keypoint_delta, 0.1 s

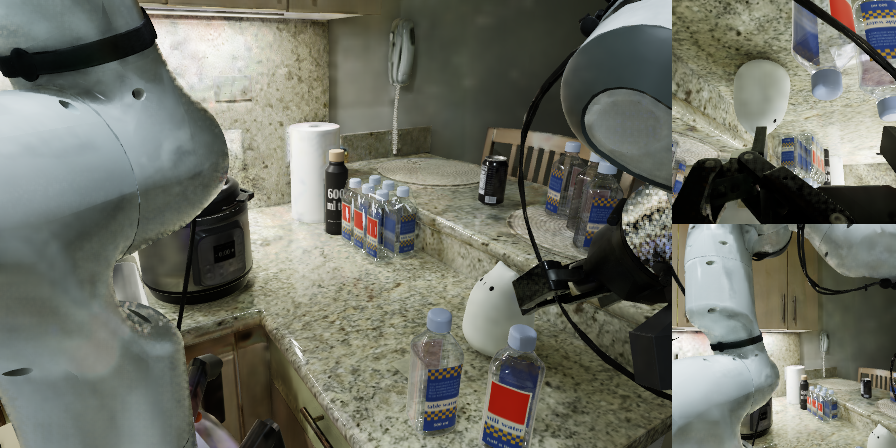R 242 250 423, -6 73 68, -99 3 -12, 84. Camera 706, 0 35 94, 100 0 0

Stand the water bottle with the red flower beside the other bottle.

R492470487498507496489500495
